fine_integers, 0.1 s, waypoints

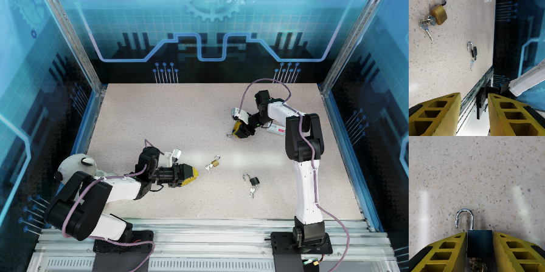R 466 -110 20, 3 68 -73, 98 -16 -11, 24. L 211 64 103, 15 -93 -34, 0 -34 94, 26. Camera -166 19 938, 55 1 -83, 1 -100 -1
46585,-10969,2013,-19431,-15788,-6571,2406,21084,6431,10326,19176,957,1437,2648

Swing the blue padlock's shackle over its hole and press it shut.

44276,-8791,7996,-18572,-16243,-7480,0,22631,5923,10787,19013,890,1712,2558
